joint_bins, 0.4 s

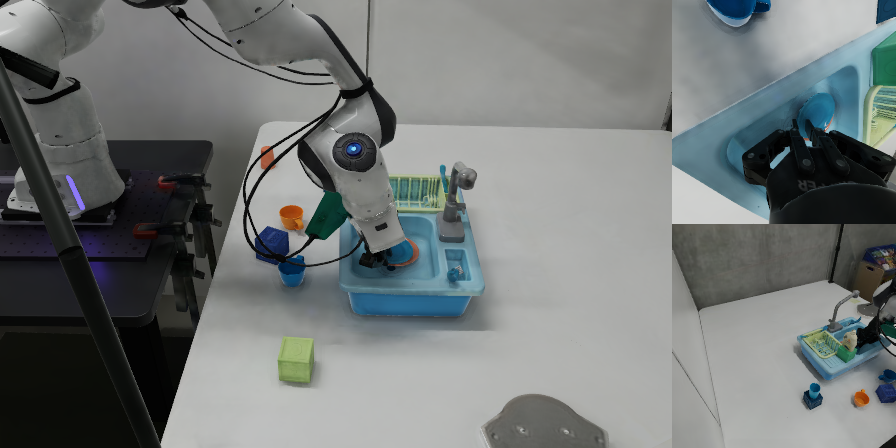R joints -23 48 10 -109 40 155 -26, 611 -88 65, 19 37 -91, 40 82 42, 20. Camera 536 -1041 846, -2 81 -59, 100 2 0

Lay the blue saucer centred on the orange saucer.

128 128 128 128 128 128 128 59
